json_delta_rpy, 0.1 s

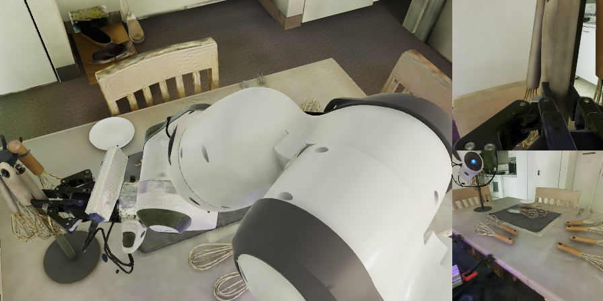R 491 379 305, 46 89 -5, 89 -46 0, 19. Camera -28 204 958, 59 -24 -77, -37 -93 0

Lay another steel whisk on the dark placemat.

{"arm": {"position": {"x": -0.5, "y": -0.7, "z": 1.4}, "rotation": {"roll": -0.3, "pitch": 0.4, "yaw": 0.3}, "grip": 0.00}}
